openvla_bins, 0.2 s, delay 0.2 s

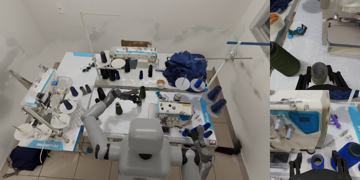R 449 319 1213, -3 -44 90, 100 -3 2, 70. L 43 93 1412, 80 23 55, 12 84 -53, 37. Camera 1380, 0 -52 -85

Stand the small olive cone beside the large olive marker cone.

128 128 128 128 128 128 249 128 128 128 128 128 128 53
